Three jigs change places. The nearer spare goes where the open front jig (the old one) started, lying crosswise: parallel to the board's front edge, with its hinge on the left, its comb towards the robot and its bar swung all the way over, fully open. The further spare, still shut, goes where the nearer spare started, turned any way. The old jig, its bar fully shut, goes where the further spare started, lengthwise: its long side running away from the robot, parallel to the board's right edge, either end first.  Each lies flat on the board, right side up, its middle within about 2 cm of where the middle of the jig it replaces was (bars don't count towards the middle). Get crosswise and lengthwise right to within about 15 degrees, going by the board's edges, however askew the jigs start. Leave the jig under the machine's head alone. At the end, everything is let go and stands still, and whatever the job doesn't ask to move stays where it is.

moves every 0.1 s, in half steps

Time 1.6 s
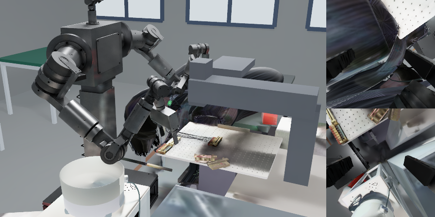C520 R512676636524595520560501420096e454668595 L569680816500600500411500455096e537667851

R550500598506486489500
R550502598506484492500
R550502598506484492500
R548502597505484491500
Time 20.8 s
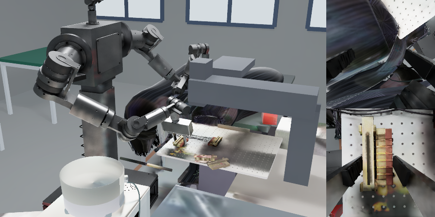C520 R527716711519591538590500456052e462662621 L569680816500600500411500455096e537667851

R549508492e509484521
R542520493500498500490e504490522
R519520499
R504514500
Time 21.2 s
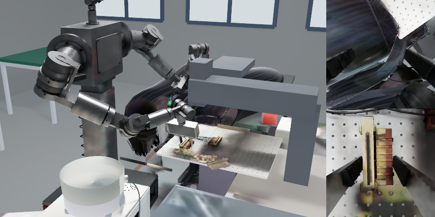C520 R536719709518591538590500456052e464659625 L569680816500600500411500455096e537667851

R500508500500500500523
R498502499500500500523
R500500500500500500507
hold
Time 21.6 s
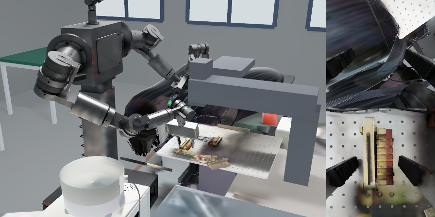C520 R536720709518591538590500456075e464659625 L569680816500600500411500455096e537667851

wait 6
R500472500
R500444500
R515446476498522504500
R526454450495542509500
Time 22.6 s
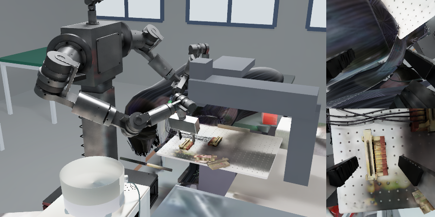C520 R537710706520592535584502446075e466656624 L569680816500600500411500455096e537667851

R533472436493552510500
R538484427492560511500
R537488425493562514500
R538488423493562514500e513478514
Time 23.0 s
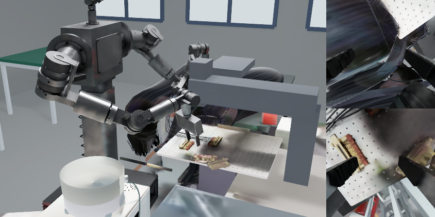C520 R544707691523595520555504417075e469653622 L569680816500600500411500455096e537667851

R536486426494560512500e513474518
R535486428493562514500
R538486427491562513500
R539484426491562513500
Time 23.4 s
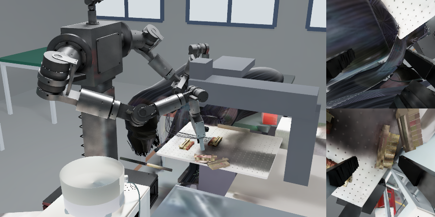C520 R553704672517598501504501400075e474644626 L569680816500600500411500455096e537667851

R521490459496534507500
R505496496
hold
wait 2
R498528499500504500500
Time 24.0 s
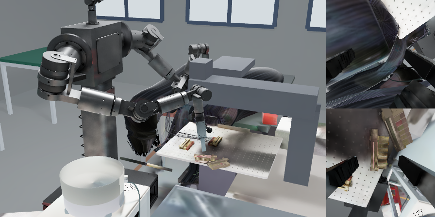C520 R555705669516599499494500400075e476641627 L569680816500600500411500455096e537667851

R498554499
R496562500500506500500
R496564500500506500500
R496550500
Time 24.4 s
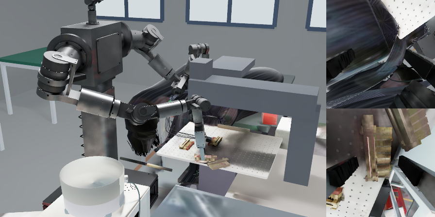C520 R554717669516599499490500400075e473644629 L569680816500600500411500455096e537667851

R497538501499502502500
R500518500499502502466
R500502500500500500466
R500500500500500500488
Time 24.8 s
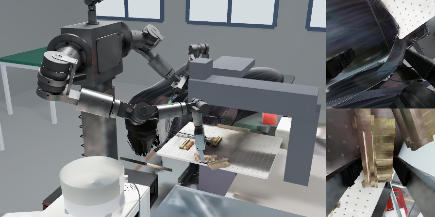C520 R554721669515599498489500401053e473644630 L569680816500600500411500455096e537667851

R500500500500500500488
R500500500500500500488
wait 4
R496468503500504500490
R494438503500506500490
R468456522501536498490
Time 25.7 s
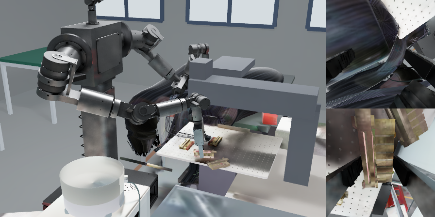C520 R553714670515599498487500401053e474644629 L569680816500600500411500455096e537667851

R441478539501568498490
R430492547500572500490
R430500547500572500490
R429502546500574500490
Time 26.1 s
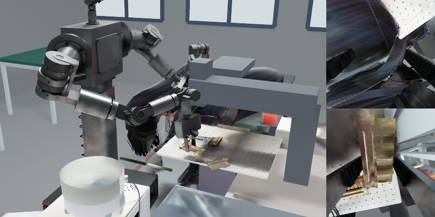C520 R537711679511599489430500428053e467649638 L569680816500600500411500455096e537667851

R430500547500574500490
R430500547500572500490
R431500545502574501490
R431500545502574501490
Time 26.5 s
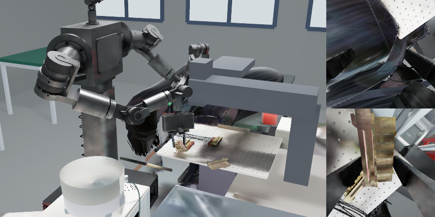C520 R522711689503599484402500480053e461651648 L569680816500600500411500455096e537667851

R432500544500572500490
R430502543500574500490
R428504544500576500490
R449526532500552500490
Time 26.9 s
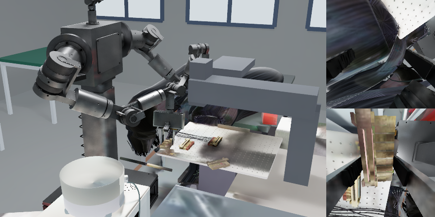C520 R508713697495599485406500534053e454653655 L569680816500600500411500455096e537667851

R469550520502530501490e485516499
R483544507502516501490e496514491
R496530498
R500516500500500500522
